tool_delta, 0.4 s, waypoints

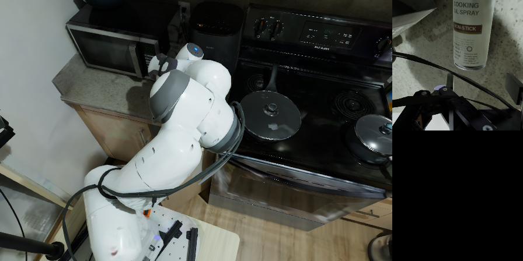R -159 818 771, -45 87 21, 61 47 -63, 68. Camera 892, 0 83 55, 100 0 0

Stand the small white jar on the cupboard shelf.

R543494488514489498501
